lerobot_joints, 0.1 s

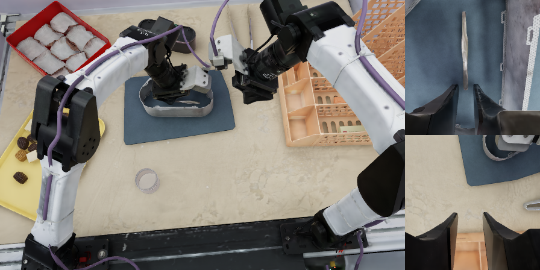R joints 18 96 89 -68 -31 -63, 309 -139 193, 5 56 -83, 100 -8 0, 29. L joints -30 137 114 -58 21 67, 402 36 26, -8 -37 -93, -99 17 2, 19. Camera -24 -19 803, 37 -2 -93, -8 -100 -1
{"right_j1.pos": 17.8, "right_j2.pos": 95.8, "right_j3.pos": 89.3, "right_j4.pos": -68.0, "right_j5.pos": -30.7, "right_j6.pos": -63.4, "right_grip.pos": 34, "left_j1.pos": -30.5, "left_j2.pos": 136.6, "left_j3.pos": 113.6, "left_j4.pos": -58.5, "left_j5.pos": 20.8, "left_j6.pos": 67.4, "left_grip.pos": 22}

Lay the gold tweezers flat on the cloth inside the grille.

{"right_j1.pos": 17.8, "right_j2.pos": 95.8, "right_j3.pos": 89.3, "right_j4.pos": -68.0, "right_j5.pos": -30.7, "right_j6.pos": -63.4, "right_grip.pos": 35, "left_j1.pos": -30.5, "left_j2.pos": 135.1, "left_j3.pos": 119.4, "left_j4.pos": -65.7, "left_j5.pos": 20.6, "left_j6.pos": 67.5, "left_grip.pos": 24}
